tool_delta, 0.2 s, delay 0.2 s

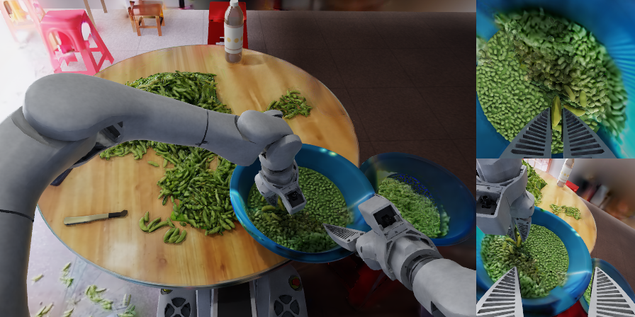R 268 594 335, -5 65 75, 85 -37 37, 119. L 132 732 452, 15 97 20, -89 22 -40, 17. Camera 825, 2 77 63, 100 -3 0

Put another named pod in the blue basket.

L500494512500500501499
